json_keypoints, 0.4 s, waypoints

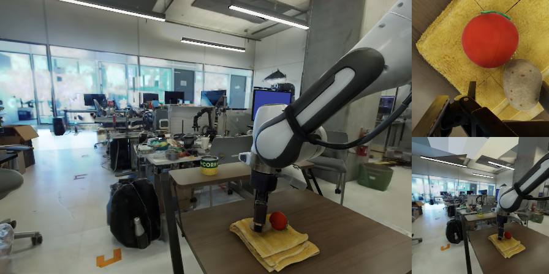R 697 167 41, 2 2 -100, -76 66 0, 72. Camera 270 535 395, 90 -40 -18, -40 -92 3
{"arm": {"points": [694.3, 164.5, 161.2, 731.4, 136.6, 41.4, 662.0, 196.9, 41.1]}}

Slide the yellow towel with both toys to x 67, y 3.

{"arm": {"points": [695.3, 125.2, 144.6, 729.7, 95.9, 24.3, 660.1, 156.0, 24.9]}}
